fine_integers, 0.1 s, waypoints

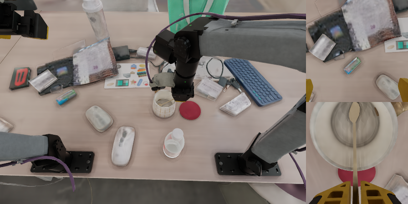R 208 -88 98, 0 0 -100, 100 -8 0, 7. L 277 351 296, 46 1 -89, -1 -100 -2, 93. Camera -83 -5 550, 51 2 -86, 1 -100 -1
20845,-8831,9799,23061,21297,-69,673,27715,35141,29636,-30377,224,-7460,9300

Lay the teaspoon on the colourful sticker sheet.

20537,-11543,17411,23002,21389,-177,0,27712,35140,29639,-30377,223,-7461,9300
